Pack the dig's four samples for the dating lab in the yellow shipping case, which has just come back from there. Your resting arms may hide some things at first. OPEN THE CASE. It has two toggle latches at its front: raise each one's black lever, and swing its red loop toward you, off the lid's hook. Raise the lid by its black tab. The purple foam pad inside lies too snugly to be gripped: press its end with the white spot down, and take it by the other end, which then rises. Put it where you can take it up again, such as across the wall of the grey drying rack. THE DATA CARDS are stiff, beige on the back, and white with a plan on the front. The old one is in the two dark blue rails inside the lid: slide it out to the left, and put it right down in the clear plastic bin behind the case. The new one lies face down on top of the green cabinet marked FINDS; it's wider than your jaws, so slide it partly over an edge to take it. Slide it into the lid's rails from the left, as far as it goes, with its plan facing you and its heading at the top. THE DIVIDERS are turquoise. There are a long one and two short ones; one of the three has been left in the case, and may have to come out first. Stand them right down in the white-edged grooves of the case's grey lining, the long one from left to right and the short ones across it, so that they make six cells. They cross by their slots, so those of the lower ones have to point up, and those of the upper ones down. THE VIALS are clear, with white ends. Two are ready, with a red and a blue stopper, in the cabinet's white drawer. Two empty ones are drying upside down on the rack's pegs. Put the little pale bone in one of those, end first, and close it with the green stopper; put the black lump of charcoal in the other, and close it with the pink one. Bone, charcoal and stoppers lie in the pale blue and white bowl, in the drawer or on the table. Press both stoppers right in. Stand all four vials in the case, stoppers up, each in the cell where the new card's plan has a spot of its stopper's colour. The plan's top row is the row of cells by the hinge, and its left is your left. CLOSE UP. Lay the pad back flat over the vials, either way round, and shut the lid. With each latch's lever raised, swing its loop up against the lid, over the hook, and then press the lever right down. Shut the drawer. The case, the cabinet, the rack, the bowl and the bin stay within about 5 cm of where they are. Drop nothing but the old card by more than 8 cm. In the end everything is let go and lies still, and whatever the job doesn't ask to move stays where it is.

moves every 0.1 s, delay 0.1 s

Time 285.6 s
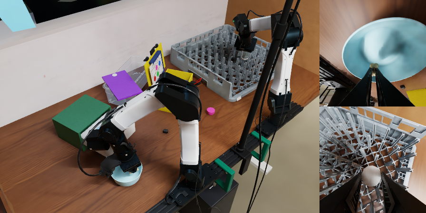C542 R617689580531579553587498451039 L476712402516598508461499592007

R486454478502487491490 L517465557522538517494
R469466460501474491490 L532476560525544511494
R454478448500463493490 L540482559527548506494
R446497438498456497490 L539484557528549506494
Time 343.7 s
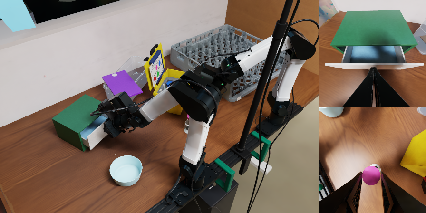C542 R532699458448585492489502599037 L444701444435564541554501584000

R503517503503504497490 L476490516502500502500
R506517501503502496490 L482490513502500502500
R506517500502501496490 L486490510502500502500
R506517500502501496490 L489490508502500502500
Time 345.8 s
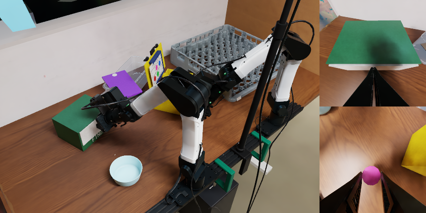C542 R531707459446584496492500600037 L437699449434562542554500584000

R502499501499500507490 L497500502
R504499501499500507490 L497500502
R505499501499500506490 L497500502
R505499501499500506490 L497500502
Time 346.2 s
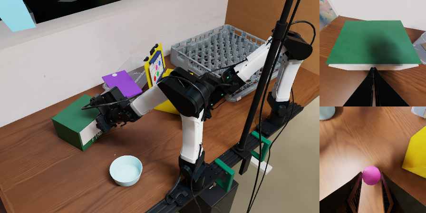C542 R530708459439579495492500600037 L437699449434562542554500584000

R505498501500500504490 L497500502
R504497501 L497500502
R503496501 L497500502
R503496501 L497500502
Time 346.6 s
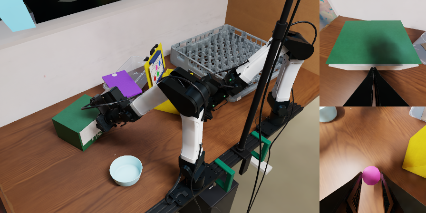C542 R531708459436577495492500600037 L437699449434562542554500584000

R503496500 L497500502
R502496500 L497500502
R500496500 L497500502
R499496500 L497500502
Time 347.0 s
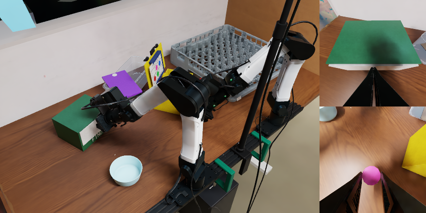C542 R532708459437577495492500600037 L437699449434562542554500584000

R499497500 L497500502
R498497500 L497500502
R499497500 L497500502
R499498500 L497500502
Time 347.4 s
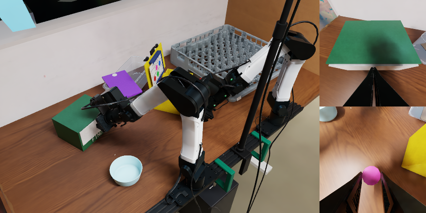C542 R532708459436577495493500600037 L437699449434562542554500584000

R499498500 L497500502
L497500502
L497500502
R499502500 L502498499
R500504500 L507496496
R501507500 L520492490501501501500
R503509500500500498490 L533488483502501500500
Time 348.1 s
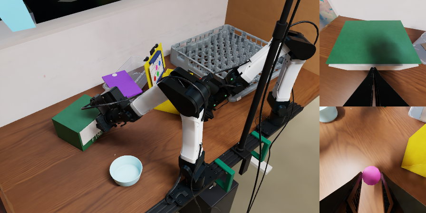C542 R531708459436576495493500600037 L437698449434562543554500584000

R505511500500500497490 L545495497509506494536
R506512500500500496490 L548508515516510488536
R507515501500500495490 L552520532520515482521
R508516501500500495490 L558523540522519479500
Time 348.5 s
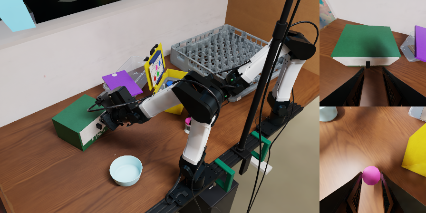C542 R532708459436577495493500600037 L447694451439557555559486580035

R509517501500500494490 L563518545522524480500
R511520501500500493490 L566519543520528479500
R512522501500500493490 L570517540516532483500
R514524501500500492490 L572514538513534488500
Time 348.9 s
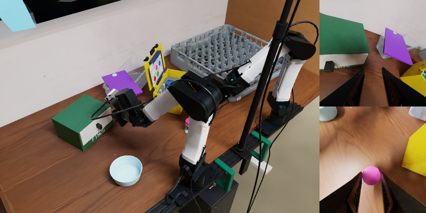C542 R532708459436577495493500600037 L461694466462546581573461556035

R515527501501500491490 L571519538508529492500
R517529501501500490490 L567526538503523493500
R519531501501500489490 L560526534502515488500
R520533502501500488490 L552521530503509484500
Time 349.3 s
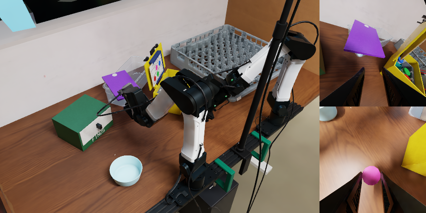C542 R532708459436577495493500600037 L479695482488536592584454529035

R522535502501500487490 L538513520502505484500
R523538502501500486490 L528511511501503485500
R524539502501500486490 L516507503500501490500
R526541502501500485490 L512507500499501494500
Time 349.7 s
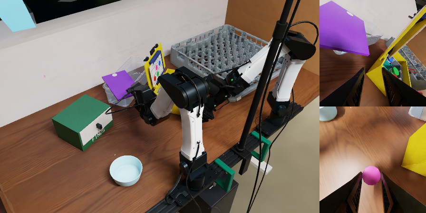C542 R532708459436577495493500600037 L487696488496532595578442523035

R526541502501500485490 L510508498498501496500
R525541502501500485490 L510507498498501498500
R525541502501500485490 L510508498498502498500
R526541502501500485490 L509508498
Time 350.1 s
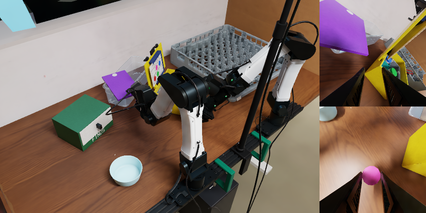C542 R532708459436577495493500600037 L487696489497532595577440523035

R526541502501500485490 L507508497
R526541502501500485490 L506507497
R526541502501500485490 L505506496
R526541502501500485490 L504506496
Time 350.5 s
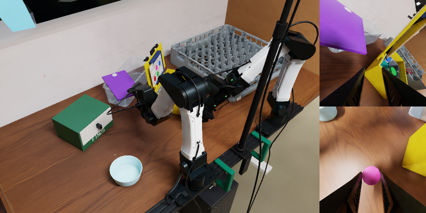C542 R532708459436577495493500600037 L489697489498533594577440523035

R526541502501500485490 L502504497
R526541502501500485490 L501502499
R526541502501500485490
R526541502501500485490
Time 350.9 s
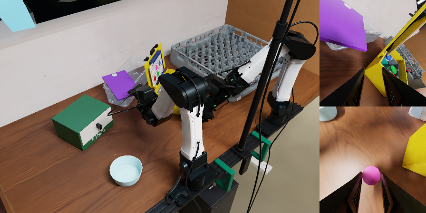C542 R532708459436577495493500600037 L489698488498534594576440523035

R521534502501500488490
R516527501500500490490
R509515501500500494490
R501504500500500498490
R499490500500500500490
R497477500500500501490
R486459500500499503490
R471441500501498508490
R456429515504502511490
